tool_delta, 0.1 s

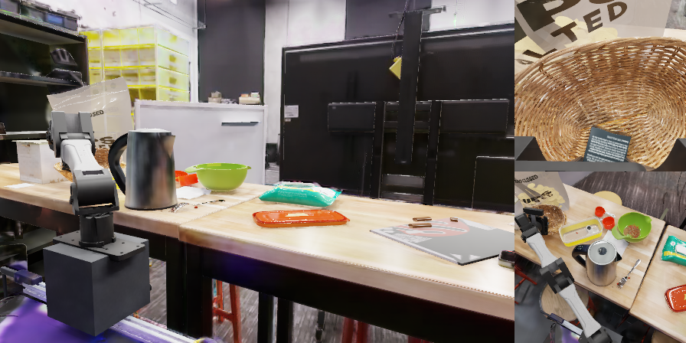R -644 215 1299, 8 49 87, 99 8 -14, 44. Camera 252, 0 14 99, 100 -2 0

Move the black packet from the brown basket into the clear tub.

R512496499501503504494
